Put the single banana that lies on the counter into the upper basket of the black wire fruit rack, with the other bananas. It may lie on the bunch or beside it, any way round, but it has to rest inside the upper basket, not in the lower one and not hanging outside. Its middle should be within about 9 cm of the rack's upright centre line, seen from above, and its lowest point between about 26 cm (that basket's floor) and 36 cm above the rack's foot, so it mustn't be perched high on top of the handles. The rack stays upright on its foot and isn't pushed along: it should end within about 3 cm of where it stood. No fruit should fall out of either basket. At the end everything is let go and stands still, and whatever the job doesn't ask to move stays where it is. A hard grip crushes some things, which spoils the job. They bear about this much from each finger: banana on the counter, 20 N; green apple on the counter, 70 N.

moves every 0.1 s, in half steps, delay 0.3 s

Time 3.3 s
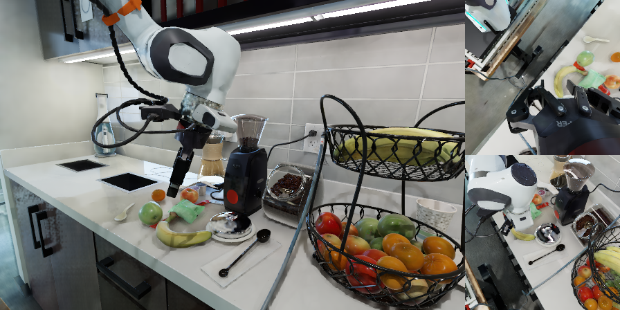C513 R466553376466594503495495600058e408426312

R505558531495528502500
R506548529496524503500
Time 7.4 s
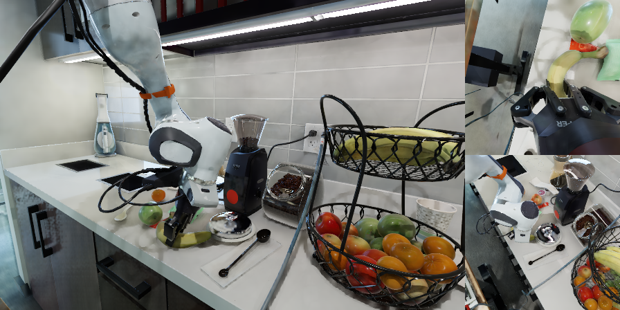C513 R460593391464593512533501594036e428438340

R497498496
R497498496
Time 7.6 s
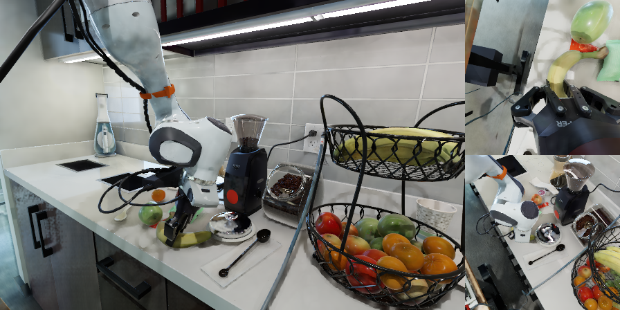C513 R460593391464593512533500595036e428438340

R497498496
R497498496
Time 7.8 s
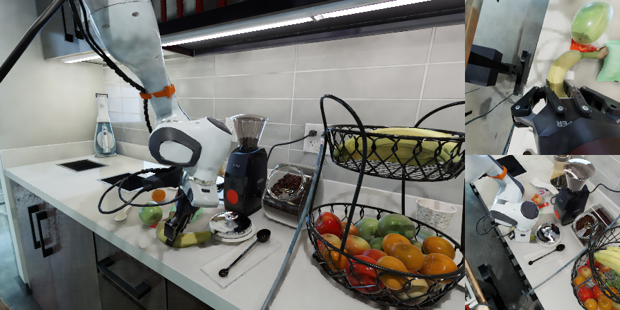C513 R460593391464593512532500595036e428438340

R497498496
R499480497
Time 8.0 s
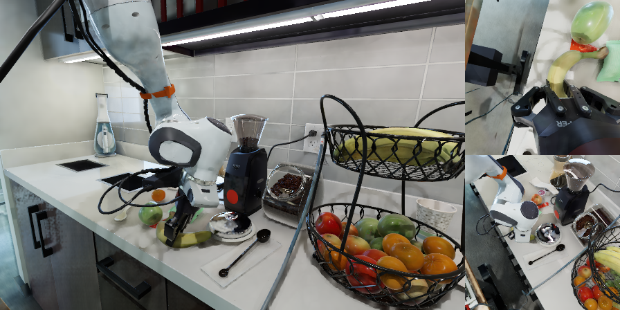C513 R460593391464593512532500595036e428438340

R499462497
R502434496
R505410494
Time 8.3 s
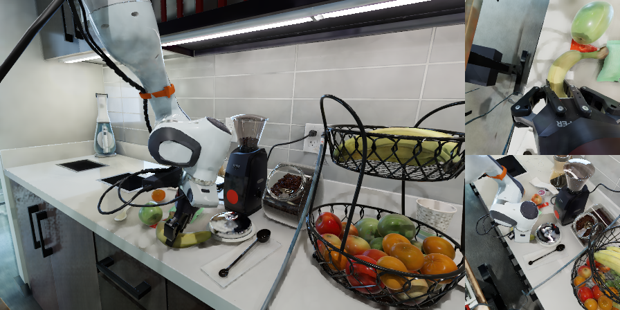C513 R460593390464593512532500595036e427437340

R512388488
R517376482
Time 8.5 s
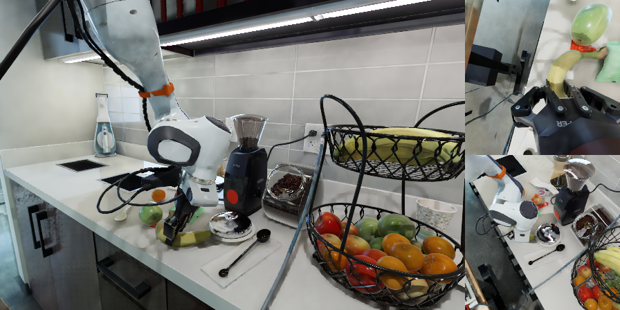C513 R461591391465593513532499595036e426436338

R513404482
R506436483496504503500
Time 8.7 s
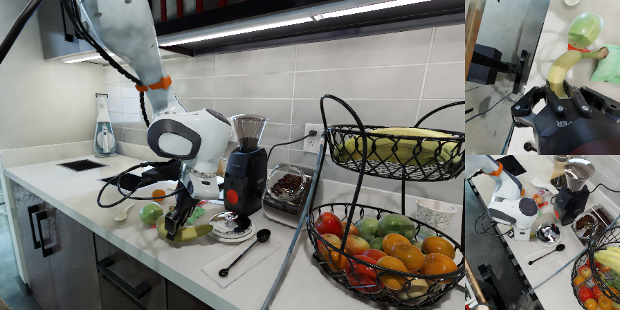C513 R462585391466593513531498595036e424434334

R499468484494504504500
R496488485493502506500
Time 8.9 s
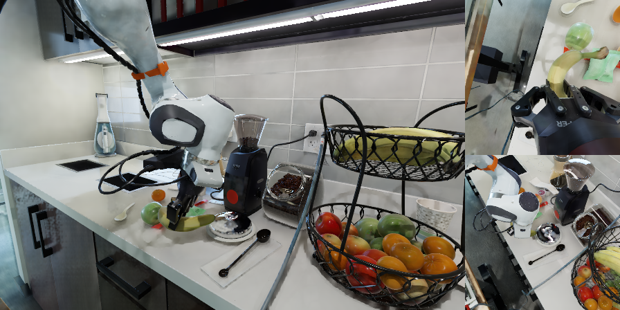C513 R464577390466593514531497595036e421431330

R497494488493502506500
R501492489494502504500
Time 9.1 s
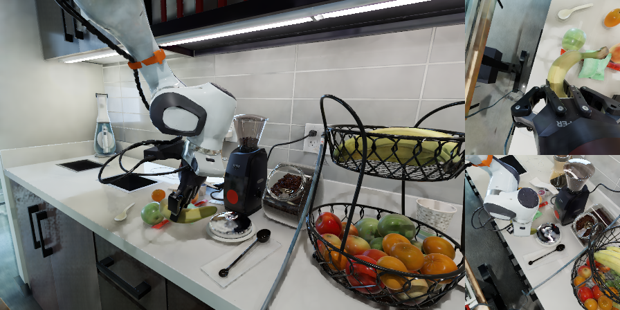C513 R464574390466593515532496595036e419430327

R503492493495502502500
R505492498
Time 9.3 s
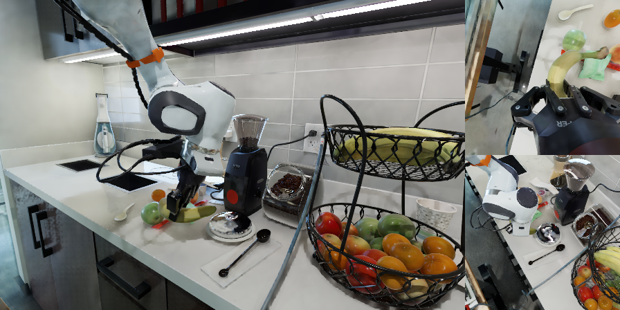C513 R463574389466593514532497595036e418430327

R504492502
R505492504
